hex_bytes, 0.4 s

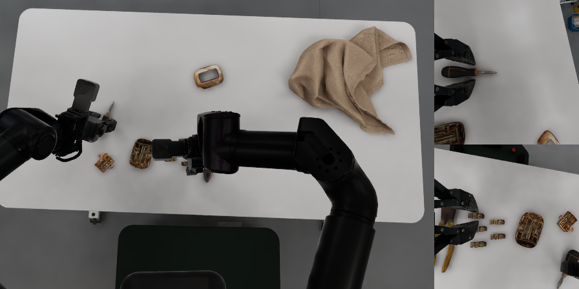R -74 1277 205, -26 97 -1, -6 0 100, 20. L -314 1274 329, 14 91 38, 94 0 -35, 32. Camera 1291, 0 98 20, 100 0 0

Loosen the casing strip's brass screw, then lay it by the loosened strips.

7EF7FB6C48087F880993E81A8047C3800800800A64
